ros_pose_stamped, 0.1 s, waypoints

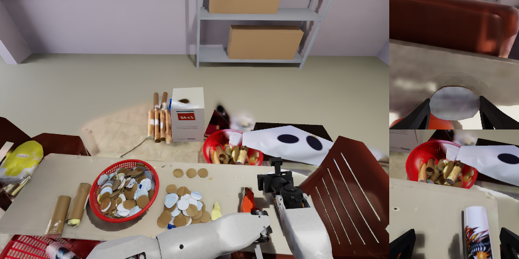R 587 -271 140, 77 -5 -63, 4 -99 13, 89. L 375 -158 32, 8 -4 -100, -10 99 -5, 51. Base. Camera 158 60 880, 69 0 -73, 0 -100 1
right_pose: {position: {x: 0.5873, y: -0.2711, z: 0.1403}, orientation: {x: 0.902, y: 0.047, z: 0.426, w: 0.050}}
right_gripper: {position: 0.0893}
left_pose: {position: {x: 0.3749, y: -0.1578, z: 0.0319}, orientation: {x: -0.050, y: 0.998, z: -0.022, w: 0.039}}
left_gripper: {position: 0.0506}
base: {forward: 0.0000, left: 0.0000, turn_left: 0.000}

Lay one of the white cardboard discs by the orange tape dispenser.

right_pose: {position: {x: 0.5878, y: -0.2712, z: 0.1408}, orientation: {x: 0.902, y: 0.047, z: 0.426, w: 0.050}}
left_pose: {position: {x: 0.3768, y: -0.1498, z: 0.0139}, orientation: {x: -0.052, y: 0.998, z: -0.016, w: 0.038}}
left_gripper: {position: 0.0460}
base: {forward: -0.0001, left: 0.0000, turn_left: 0.001}
